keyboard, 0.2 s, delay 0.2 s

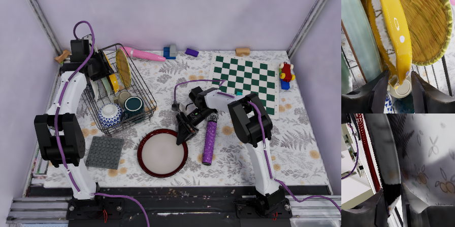R 46 951 419, -75 47 -46, 39 88 27, 17. L -244 799 655, 17 67 72, 92 -38 14, 30. Camera 979, 1 87 50, 100 -1 0

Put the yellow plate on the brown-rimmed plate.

R> f1 x17 L> d1 f4 w4
